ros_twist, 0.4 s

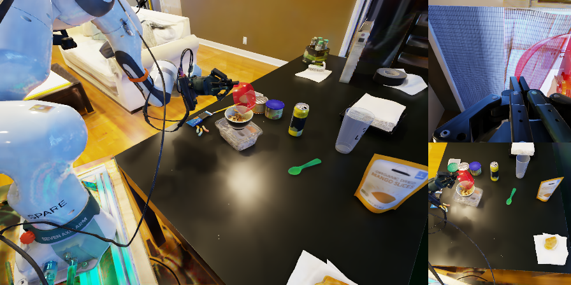R 598 188 259, 57 -80 21, 11 -17 -98, 3. Camera 158 -401 612, 38 65 -65, 85 -52 -3

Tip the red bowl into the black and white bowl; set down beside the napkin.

twist: {linear: {x: -0.017, y: -0.173, z: 0.041}, angular: {x: 0.67, y: 0.43, z: -0.01}}
gripper: {position: 0.000}
